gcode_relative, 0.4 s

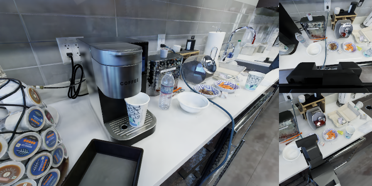R 358 -11 257, 76 -2 -65, -5 -100 -2, 21. Camera 279 623 380, 72 -49 -49, -56 -83 2

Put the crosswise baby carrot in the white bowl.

G91 G1 X44.3 Y-32.3 Z-13.7 A2.7 B0.3 C-8.2 S27.0
